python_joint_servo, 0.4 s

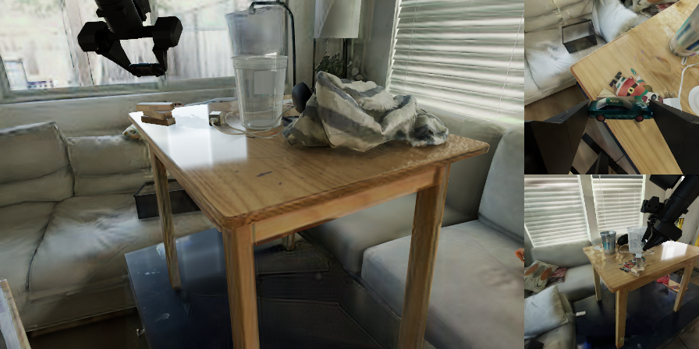R joints 29 108 85 -34 -4 -11, 416 244 122, 45 33 -83, 65 -76 4, 66. Camera 108 -440 182, 62 68 -39, 74 -68 -1
arm.servo_j([0.504, 1.880, 1.486, -0.589, -0.078, -0.186])
arm.gripper.move(0.066)

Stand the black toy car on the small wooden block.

arm.servo_j([0.479, 1.769, 1.115, -0.066, -0.142, -0.145])
arm.gripper.move(0.026)
